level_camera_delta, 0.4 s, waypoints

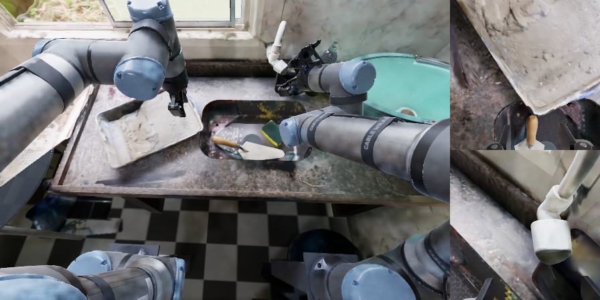R 211 593 572, -31 69 66, 75 -25 61, 87. L -145 539 411, -1 100 3, 6 -3 100, 52. Camera 743, -2 90 44, 100 3 0

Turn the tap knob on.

R504450505510500502501 L500500500500500500501
